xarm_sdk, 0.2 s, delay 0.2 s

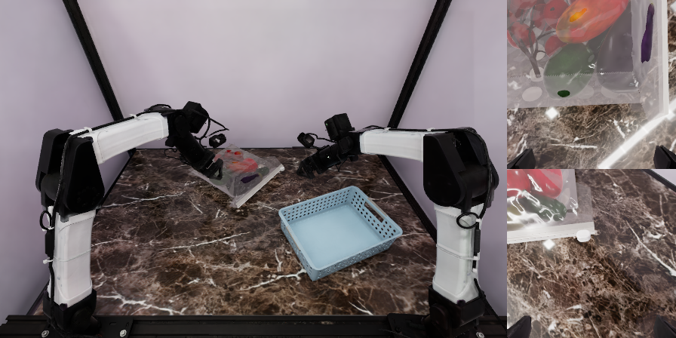R 483 -176 108, 45 46 -76, 69 -72 -3, 94. L 423 161 144, 27 -27 -92, -64 -77 4, 90. Camera -180 8 658, 77 1 -64, 0 -100 -1
right.set_servo_cartesian([482.9, -176.1, 108.4, -178.0, -40.3, 42.6])
right.set_gripper_position(840)
left.set_servo_cartesian([422.9, 160.9, 144.0, 177.5, -22.5, -38.9])
left.set_gripper_position(805)

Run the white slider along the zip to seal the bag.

right.set_servo_cartesian([477.2, -151.8, 156.7, -179.7, -48.9, 49.4])
right.set_gripper_position(849)
left.set_servo_cartesian([403.6, 165.1, 190.5, 179.3, -26.5, -38.8])
left.set_gripper_position(850)
